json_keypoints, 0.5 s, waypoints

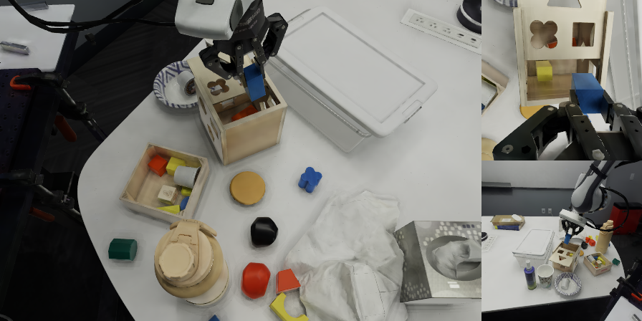R 568 42 213, 19 7 -98, 91 36 20, 29. Camera 530 -327 612, 2 46 -89, 100 -6 0
{"arm": {"points": [545.8, 33.3, 331.0, 545.6, 33.3, 208.5, 590.6, 50.9, 218.4]}}

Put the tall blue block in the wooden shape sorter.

{"arm": {"points": [549.9, 36.7, 253.3, 560.0, 40.2, 133.4, 578.5, 47.5, 136.8]}}
